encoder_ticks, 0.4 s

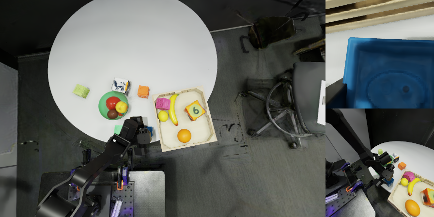R joints -28 110 43 9 16 55, 316 -220 41, 32 -48 -82, -95 -12 -30, 50. Camera 262 -305 870, 21 0 -98, 0 -100 0
1730,3301,2532,2155,2230,2675,50

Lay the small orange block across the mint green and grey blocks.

1730,3304,2532,2157,2230,2675,76
